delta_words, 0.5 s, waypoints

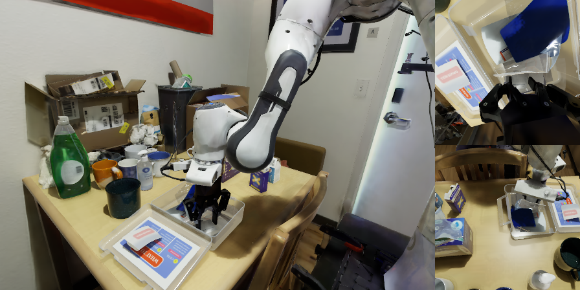R -10 425 527, 1 100 1, 87 -1 50, 51. Camera 451, 2 32 95, 100 -5 0

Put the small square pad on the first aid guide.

R up 19 near 2 tipaway 0 close 12
